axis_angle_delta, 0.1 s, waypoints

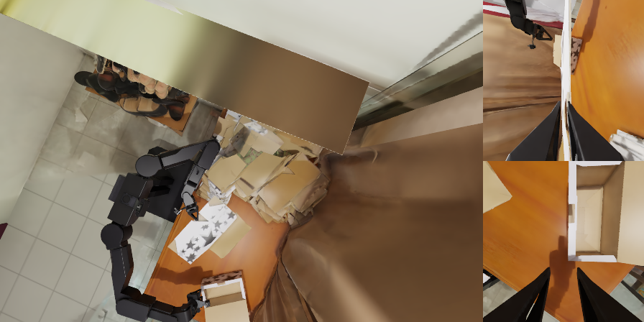R 550 -402 221, 21 22 -95, 57 -82 -6, 41. L 350 0 226, 67 -71 -23, -23 10 -97, 11. Camera 500 344 1629, -3 7 -100, 92 39 0

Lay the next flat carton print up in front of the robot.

right rotation: 0.05 0.98 0.21 0.7; gripper: 4.2
left position: -0.8 -5.8 -3.0; rotation: 0.27 0.96 -0.09 4.8; gripper: 0.0
